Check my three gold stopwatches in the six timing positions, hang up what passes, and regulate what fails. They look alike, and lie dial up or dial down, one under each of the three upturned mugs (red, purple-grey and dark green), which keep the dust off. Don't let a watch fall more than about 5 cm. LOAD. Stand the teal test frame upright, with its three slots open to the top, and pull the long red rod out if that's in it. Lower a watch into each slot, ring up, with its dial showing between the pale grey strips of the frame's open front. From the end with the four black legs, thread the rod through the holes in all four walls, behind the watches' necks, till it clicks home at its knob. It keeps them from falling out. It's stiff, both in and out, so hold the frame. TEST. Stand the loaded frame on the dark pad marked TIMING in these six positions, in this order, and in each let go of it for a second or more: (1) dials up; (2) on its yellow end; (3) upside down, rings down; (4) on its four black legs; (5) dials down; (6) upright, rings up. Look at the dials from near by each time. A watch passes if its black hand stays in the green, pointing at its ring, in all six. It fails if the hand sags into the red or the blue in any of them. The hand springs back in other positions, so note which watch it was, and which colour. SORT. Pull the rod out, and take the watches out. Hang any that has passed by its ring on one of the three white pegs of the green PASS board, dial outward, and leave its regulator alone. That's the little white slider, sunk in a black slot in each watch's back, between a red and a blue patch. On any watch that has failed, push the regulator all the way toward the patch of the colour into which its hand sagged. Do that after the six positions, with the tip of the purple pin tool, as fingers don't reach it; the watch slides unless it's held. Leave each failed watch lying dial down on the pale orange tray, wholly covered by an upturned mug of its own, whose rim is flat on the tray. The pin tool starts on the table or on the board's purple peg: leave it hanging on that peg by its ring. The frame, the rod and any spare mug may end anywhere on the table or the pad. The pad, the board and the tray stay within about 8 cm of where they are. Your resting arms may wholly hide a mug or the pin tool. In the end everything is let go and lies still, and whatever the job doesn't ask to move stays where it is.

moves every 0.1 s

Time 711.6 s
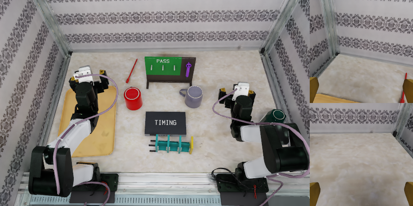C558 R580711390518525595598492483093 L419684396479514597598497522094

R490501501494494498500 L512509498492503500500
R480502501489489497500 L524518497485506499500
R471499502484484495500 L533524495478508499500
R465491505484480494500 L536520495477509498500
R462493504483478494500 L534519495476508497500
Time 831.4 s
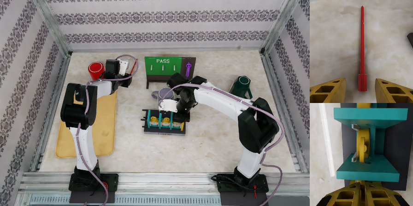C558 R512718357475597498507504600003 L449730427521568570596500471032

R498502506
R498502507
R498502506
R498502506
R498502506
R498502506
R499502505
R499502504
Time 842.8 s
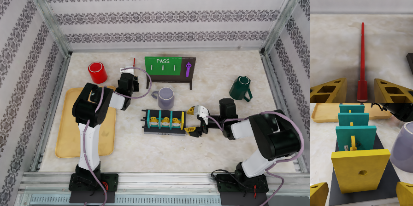C558 R523723358408531522521494597074 L456733427503545589600500496029

L502488502503500501500
L501489502
L501490502
L500491502
L500494502
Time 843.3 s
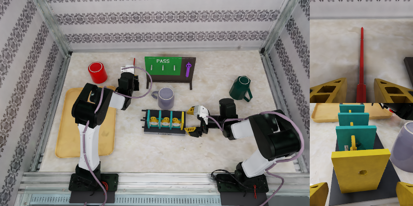C558 R523723358408531522521494597074 L456730428503543590600501496029

L500498501
hold
hold
R493502501499498499500 L500508501499500499500
R487505502498496499500 L501516501497500499500
R481506503498494499500 L501521501496500499500
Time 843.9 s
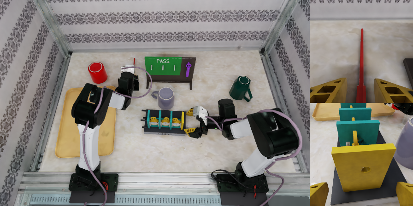C558 R522726357408533519520498598074 L456730428503542591600500496029

R478502506500493500500 L501526501495500499500
R481498508502495500500 L501528501495500500500
R484497508502496501500 L501529501495499500500
R486497507502496501500 L501528501495499499500
R486497508502497501500 L501524502496499499500
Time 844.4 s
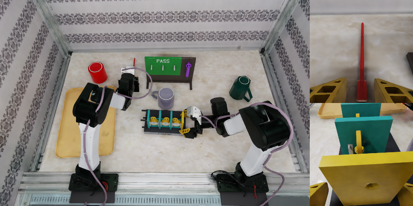C558 R517728357407534513514500599074 L456733427503544590600501496029

R486495508502497501500 L501523503496499499500
R487494507502497501500 L501523502496499499500
R487494507503497501500 L501524502496499499500
R487496506502497501500 L501526501495499499500
R489496505 L501524501496499499500
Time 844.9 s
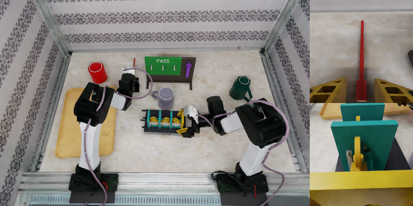C558 R514729358406534509510501600074 L456735428503545589600501496029

R492495506 L501522501496499499500
R494493506 L501521501496499499500
R494494506 L501520501496499499500
R494494506 L501520501496499499500
R494494506 L500521500496499499500
R495494505 L500519499496499499500
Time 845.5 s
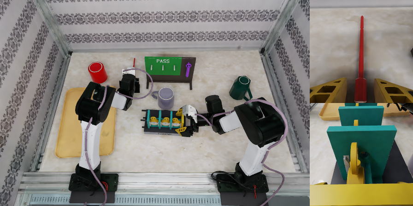C558 R512728359406534509509500600074 L456738428502547588600501497029

R497497503 L500512499
L500503500
hold
hold
hold
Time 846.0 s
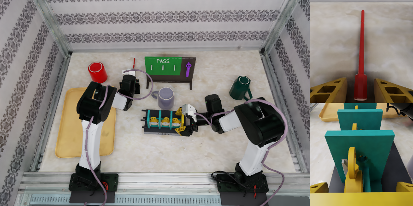C558 R512728359406533508509499600074 L456740428502548588600500497029

hold
R500499500500500500463 L500501499500501500471
R500499500500500500463 L500501499500501500470
R500500500500500500481 L500501499500501500489
R500500500500500500487 L500501499500501500489
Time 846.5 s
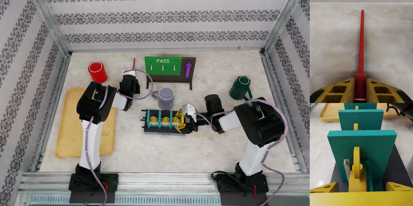C558 R512728359406533508509499600051 L456740428502548588600500497012

R500500500500500500487 L500501499500501500489
R500500500500500500487
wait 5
R502487500501501502490 L500484498503501500490
R503475499502502505490 L500467497505502500490
R511473499504500509490 L499454491505506501490
R520472498508498512490 L498442486505510502490
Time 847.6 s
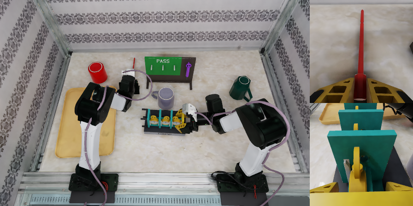C558 R513726359406532509511502599051 L457735426505546588600500495012

R525474497511496515490 L498437484504513502490
R526473496514494517490 L496442482502514503490
R523472493516491518490 L494451478499515504490
R522475490516489518490 L495459474496516506490
R515480489513489514490 L497474479495513505490
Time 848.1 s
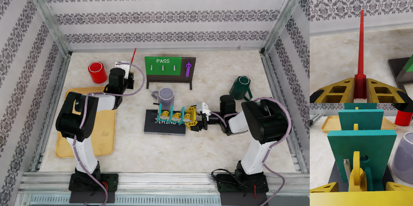C558 R523722361402517512512496599051 L455713421518541589598502479012

R508482488511491510490 L498474478495513505490
R502483488509492507490 L498474475495514505490
R501487489507494505490 L496465472495516505490
R501491490505495504490 L496469478497512504490
R502493490504495503490 L498467477497513504490
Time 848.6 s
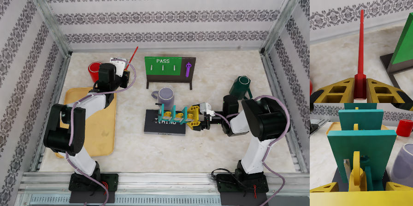C558 R524719360401511508507490599051 L453703414528545585594505466012

R502494492503496502490 L499466476497515504490
R502496496502498501490 L498457475498516504490
R502497498 L497445475500517504490
R501498500 L499441474501518504490
R500497501 L500450473499517504490
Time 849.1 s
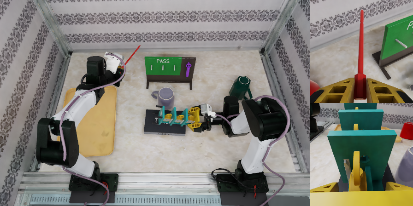C558 R524719358401509505504491599051 L452691408538548579588508452012

R500497502 L500456468497518504490
R500497501 L499459464496519504490
L499464466497518503490
L499466460497521504490
L499470453497524505490
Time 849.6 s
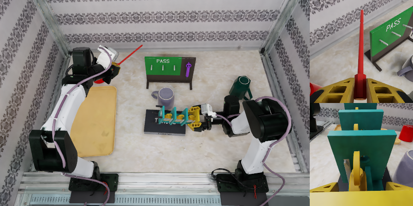C558 R524718358401509505504487599051 L449678401551552568575511435012

R500502501 L498478448497528505490
R500502501 L499485443497530505490
L500497441497531504490
L502504439496532504490
L502510440496532503490
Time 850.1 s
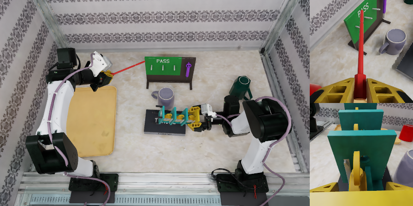C558 R524718358401509505504488599051 L445677387564559549551515415012

L502514441496532503490
L502519442495532502490
L501521442494532502490
L502517443495530501490
L502512446495527500490
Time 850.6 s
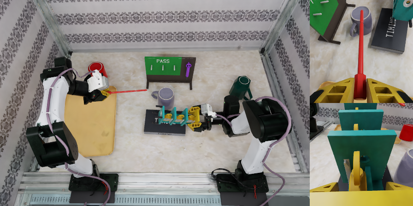C558 R524718358401509505504488599051 L442688372570567524517517403012

L504506453495523498490
L509505459494518497490
L513505464493513497490
L515504467492510498490
L514504469490507498490
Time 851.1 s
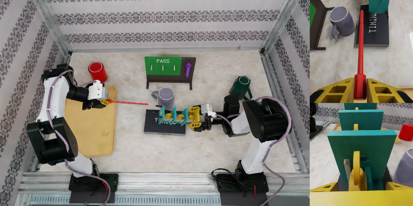C558 R525718358401509506505488599051 L443692366573568512498519402012

L515500473491505498490
L514498476491503498490
L514497478492501498490
L514496480493500498490
L513495482493499498490
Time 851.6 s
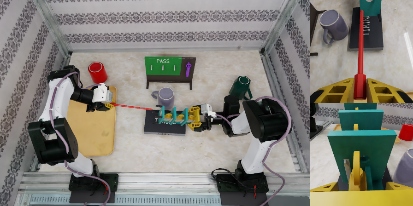C558 R525718358401509506505488599051 L447694363573568507494517402012

L510493483493499498490
L507493484493498498490
L505493483493498498490
L505493483493499498490
L505493482494499498490
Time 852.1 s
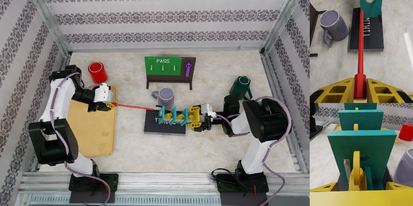C558 R525718358401509506505488599051 L448694363573568507494517402012

L505492482494499498490
L505493483493499498490
L504495486493499498490
L503498488493499498490
L502499492495500498490
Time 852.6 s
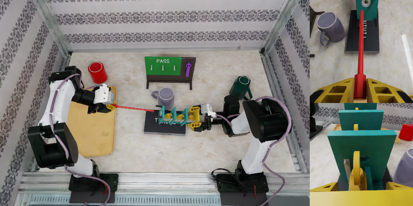C558 R525718358401509506505488599051 L449693361573568507495515401012

L502499494496500499490
L501498497
hold
hold
L501499502
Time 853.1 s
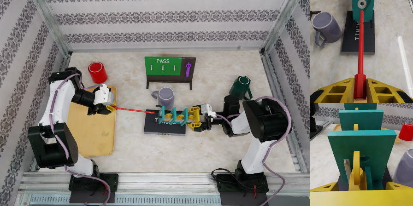C558 R525718358401509506505488599051 L450693359574568504495510401012

L500499502
L500499502
L500499502
L500499502
L500499502
L500499502
L500499502
L504499502
L507500502
L509501502
L509501503
L507502503
L507503503
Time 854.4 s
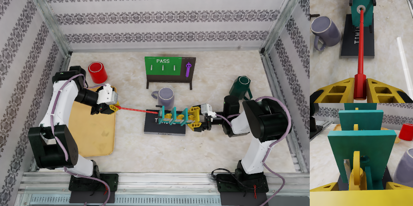C558 R525718358401509506505488599051 L453692358574567503494510401012

L506505503
L506505503
L505505502
L505504502
L506504502
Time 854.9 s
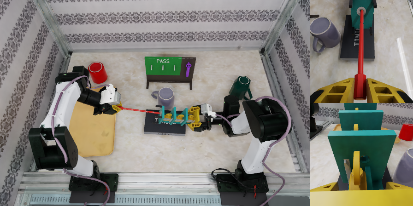C558 R525718358401509506505488599051 L455693358574567503495510401012

L506504503
L507505503
L508505503
L508505502
L509505501
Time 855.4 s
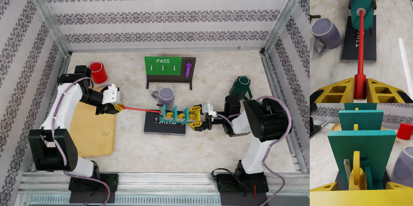C558 R526718359401510508507489599051 L457693359573568504497510401012

R498499498 L511506501
R498498497 L512506500
R498498497 L511506500
R497497496502497501490 L510506499501502498490
R496496495502496502490 L510505498500503497490
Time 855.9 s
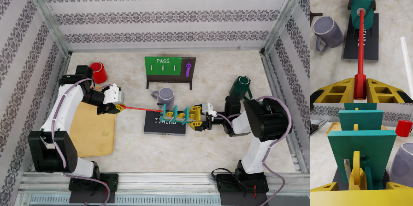C558 R526719360401511510509491599051 L458694360572569506498511401012

R496495495503496502490 L509504498501503497490
R496494495503496502490 L509504498501503497490
R496494495503496502490 L509503497500503497490
R496493495504496502490 L509502497500503497490
R496493495504496502490 L509502497500503497490
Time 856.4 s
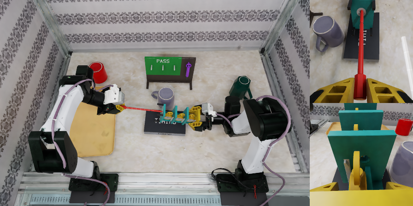C558 R526720360401511510509491599051 L458694360572569507498512401012

R496493495504496502490 L509502497500503497490
R496493495504496502490 L509502497500503497490
R496493495504496502490 L509502497500503497490
R496493495504496502490 L509502497500503497490
R496493495504496502490 L509502497500503497490
R496493495504496502490 L509502497500503497490
R496493495504496502490 L502500497500503497490
R496493495504496502490 L496499497500503497490
R496493495504496502490 L490497497500503497490
R497493495504496502490 L485496496499502497490
R498494496502497501490 L487497498499502498490
R501496499 L486496500
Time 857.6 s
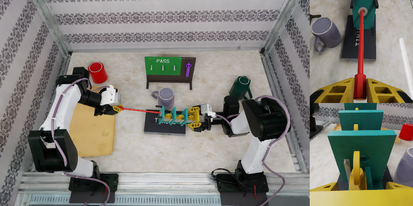C558 R524719358401509505504488599051 L455693358574567505496511401012

R502498501 L486496502
R503499502 L485497502
R503500502 L486498502
R502500502 L492500501
L498501502
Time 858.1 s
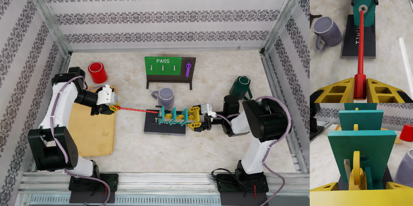C558 R524718358401509505504489599051 L453692358575567505496512401012

L502502502
L501502503
L500502503
L497502504
L497502505
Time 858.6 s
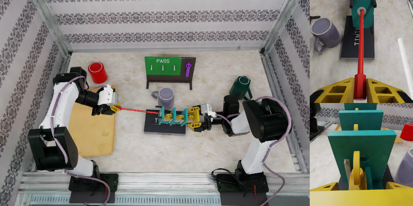C558 R524718358401509504503489599051 L454692358575566503495511401012

L497502505
L496502505
L497502504
L497502504
L498502503
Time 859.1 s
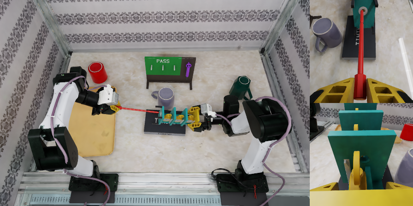C558 R524718358401509505504489599051 L454692359575566504495512401012

L498502502
L498502501
L498502501
L499502500
L499502500
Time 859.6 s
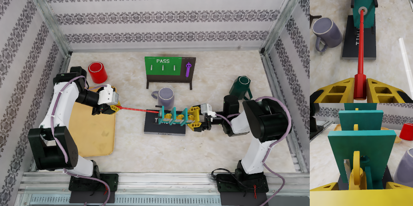C558 R524718358401510505504489599051 L454693359575566504495512401012

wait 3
L496501500
L492502499
L490502499
L489502498
L492501496
L497501494
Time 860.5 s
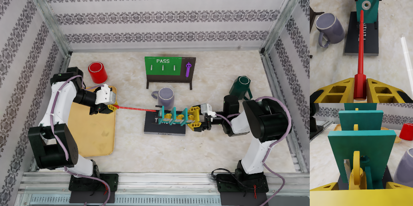C558 R524718358401510505504489599051 L451694360574567506497513401012

L500501493
L503501494
L506502494
L506502494
L505502494
L503502495
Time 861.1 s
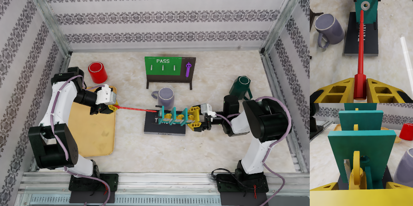C558 R524718358401510505504489599051 L451694360574567506496513401012

L502502495
L502502495
L502502495
L502501495
L501500496
L500499498
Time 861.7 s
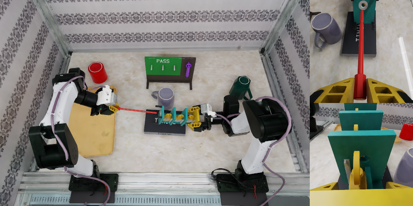C558 R524718358401510505504489599051 L452695359574567504496511401012

L500498498
L500498499
hold
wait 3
L502500499
L505500498
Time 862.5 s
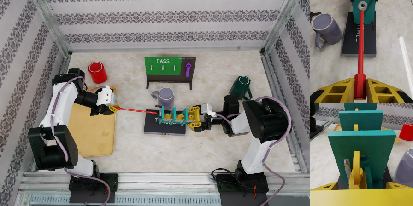C558 R524718358401510505504489599051 L452694359574567505496512401012

L506500498
L506500500
L505500502
L505501502
L505501502
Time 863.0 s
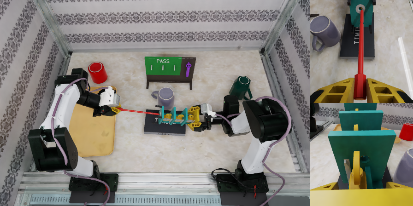C558 R524718358401510505504489599051 L454695358574567504495511401012

L505501502
L505501503
L506501503
L507501503
L508502503
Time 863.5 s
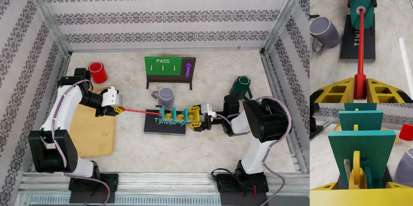C558 R525718358401510505504489599051 L457695358574567504495512401012

L507502502
L507502502
L508502501
L507501501
L504501501
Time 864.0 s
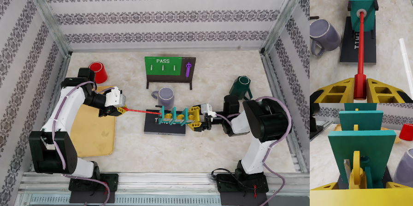C558 R525718358401509505504489599051 L459696358574567505496512401012

L502500501
hold
hold
hold
L503502501501500499508
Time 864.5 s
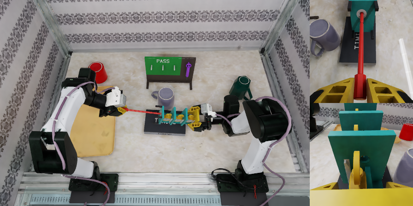C558 R525718358401509505504489599051 L460696358574567504496511401012

L506503500
L508504500
L509505500499500499500
L510505501
L511504501
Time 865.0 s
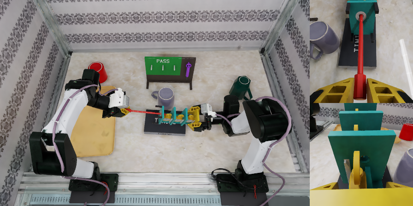C558 R525718358401509505504489599051 L463697358574567504496512401013

L512504501
L513503501
L513503501
L513503501
L512503502
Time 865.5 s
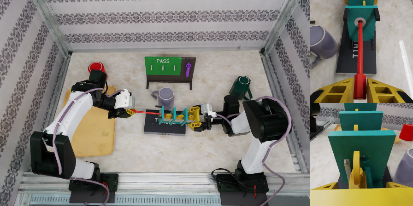C558 R525718358401509505504488599051 L468699358575566504495511401013

L511502502
L509502503
L508502502
L509501502
L509501501
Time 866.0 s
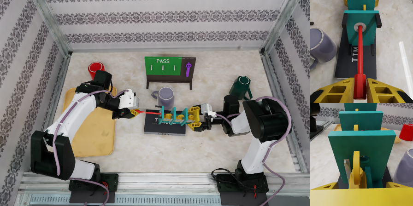C558 R525718358401509505504488599051 L472700358574567504496510401013

L507500501
L504500501
L502499501
hold
hold
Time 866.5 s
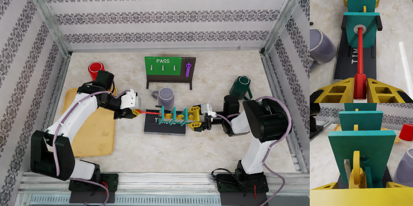C558 R525718358401509505504488599051 L473700358574567504496510401013

hold
hold
L501499501501500499518
L501499501501500499518
L500499501501500499510
hold
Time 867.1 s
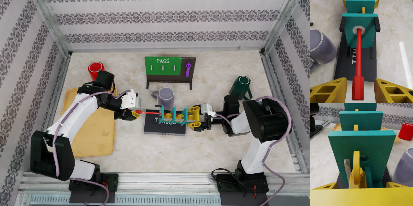C558 R525718358401510506505488599051 L473700358574567504496510401030

hold
hold
L493498501501498498500
L487497500503496498500
L489497499503497498500
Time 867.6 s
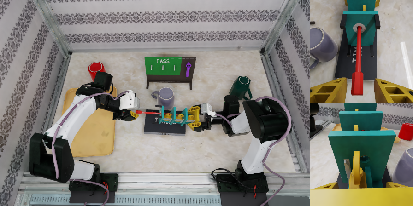C558 R525718358401510506505488599051 L471700357574566507499512401030

L489498501504497493500
L490501502504498489500
L489503502503499487500
L494498502504501489500
L497495503506502489500
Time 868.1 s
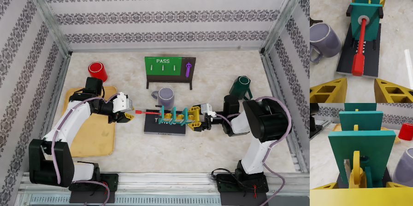C558 R525718358401510506505488599051 L467702357579560512506512401030

L497496502506502489500
L495498501505501488500
L494497501506501487500
L496495501506502489500
L499494501505502492500
